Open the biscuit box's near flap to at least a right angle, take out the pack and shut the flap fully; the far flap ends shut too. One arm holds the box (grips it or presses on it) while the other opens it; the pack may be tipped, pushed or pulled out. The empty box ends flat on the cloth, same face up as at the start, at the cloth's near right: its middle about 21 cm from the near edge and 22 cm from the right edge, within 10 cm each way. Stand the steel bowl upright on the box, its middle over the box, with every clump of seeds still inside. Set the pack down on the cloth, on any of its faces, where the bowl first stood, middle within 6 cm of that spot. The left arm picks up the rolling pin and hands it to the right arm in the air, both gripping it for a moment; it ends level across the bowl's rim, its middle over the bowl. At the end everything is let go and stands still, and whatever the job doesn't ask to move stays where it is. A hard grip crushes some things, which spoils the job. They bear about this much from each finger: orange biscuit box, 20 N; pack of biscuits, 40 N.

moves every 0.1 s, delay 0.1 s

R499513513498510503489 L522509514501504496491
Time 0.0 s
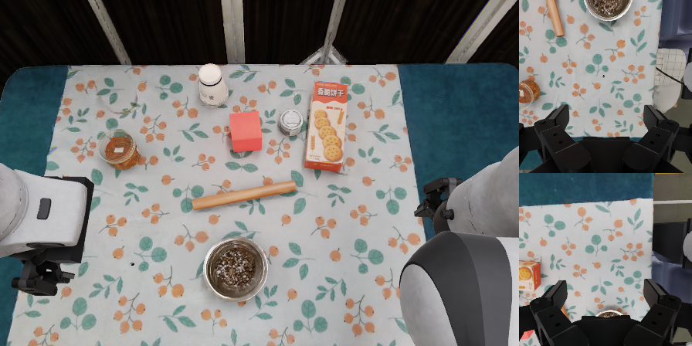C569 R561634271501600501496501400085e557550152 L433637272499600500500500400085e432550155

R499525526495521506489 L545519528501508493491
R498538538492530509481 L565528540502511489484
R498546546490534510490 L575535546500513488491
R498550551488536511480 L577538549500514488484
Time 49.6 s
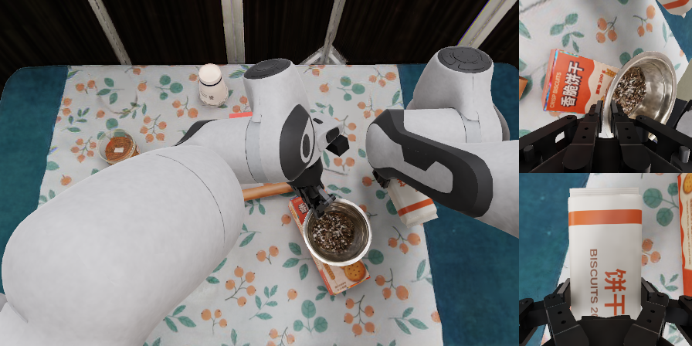C569 R576687315506598484405501468067e566554230 L530682297532587462556450434009e462561234

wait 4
L500510504
L499520508
L499522508
L500523508
L503521507
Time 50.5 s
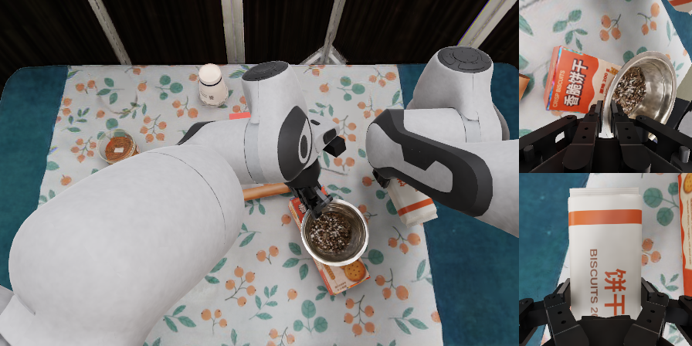C569 R576687316506598484405501468067e566555230 L529684297531587461557450434009e462562235

L505517507
L506512507501501499527
L507509507501501499527
L507509507501501499527
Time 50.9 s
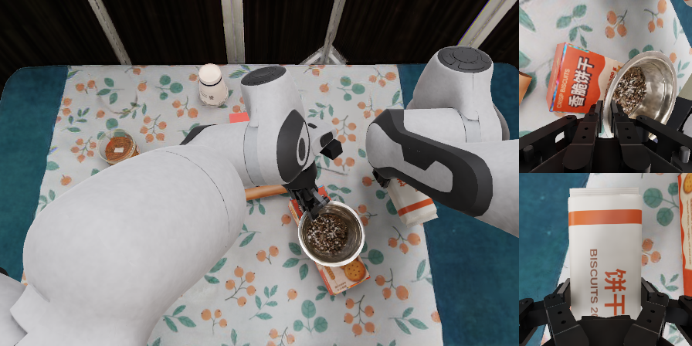C569 R576687315506598484405501468067e566555230 L528687297531587461557450435014e462563236

L507508507501501499518
R484481491500496500490 L501496511501501499509
R468463482500492500490 L495483514
R448455472501488500490 L488470516
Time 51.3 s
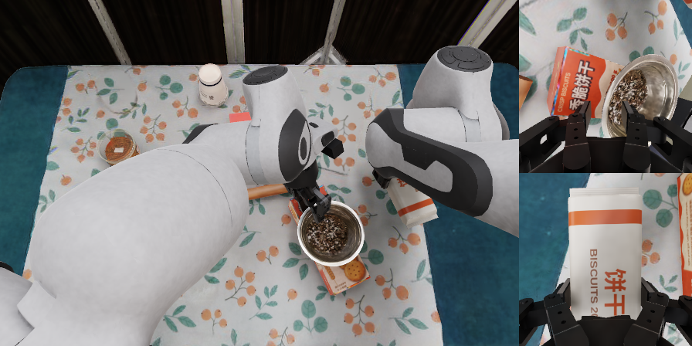C569 R576687315506598483405500467067e566555230 L529688298531587461557450434036e463564237

R434453463502486500490 L482462515
R426464452502485499490 L459468510505505500500
R425476445501485499490 L438479505510508500500
R426485442501485499490 L418492499514511500507
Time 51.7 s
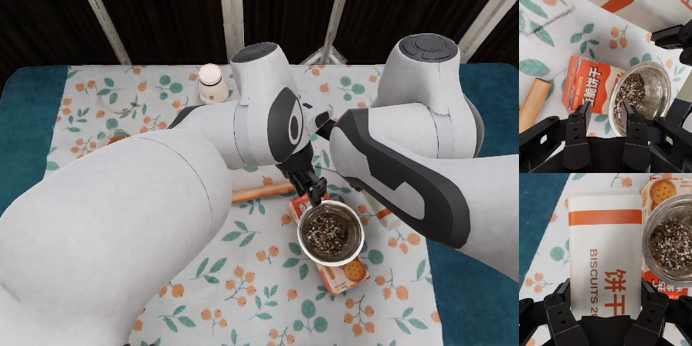C569 R559675311507598484410499456067e560549220 L526681304533587463556451433036e460562236

R428490443501486499490 L405501494518513500507
R430491445502486498490 L401505492520513499510
R431491447502487498490 L401506490521514499500
R433496449503488498490 L402505489521514499508
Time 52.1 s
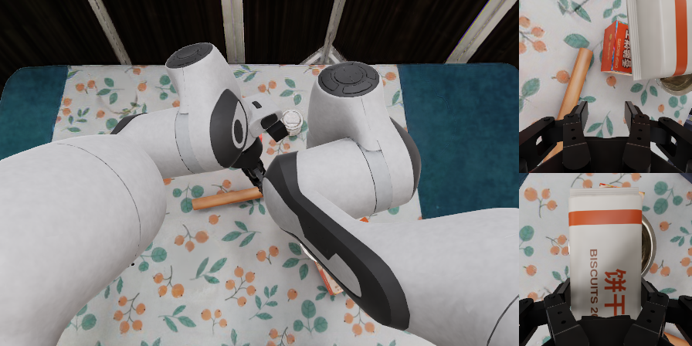C569 R531671296509598485421498439067e553545209 L500681309531592476545463419045e451555231

R435501451503488498490 L404504489521514499505
R442517456503488498490 L409503489520514499507
R448532460503488498490 L415502490519513499500
R456548468503489499490 L428501490517511498505
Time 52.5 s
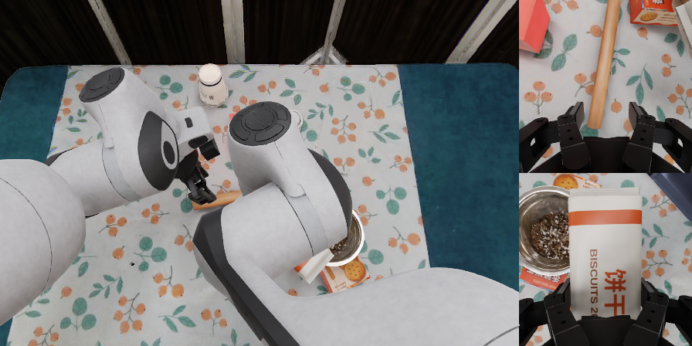C569 R509672283512598486431498427067e548545204 L471684310530595491533481407054e442551225

R461559473502489499490 L438500491515510498500
R467561480502490499490 L452499492513508498500
R470558483502492499490 L461499493511507498500
R474549487502493500490 L474498494508505499500
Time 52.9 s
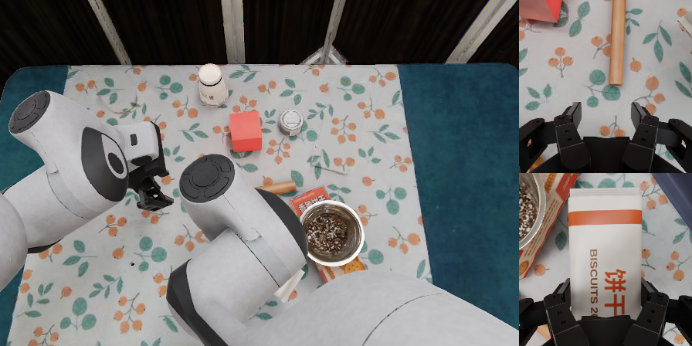C569 R497686274514598488441499419067e545547211 L451686310532595502524494403058e437549222

R476539490502495500490 L482498494506504499500
R481527495502496501490 L491497494504502500500
R485519499503498501490 L497496494
R490511502503499500490 L499496494
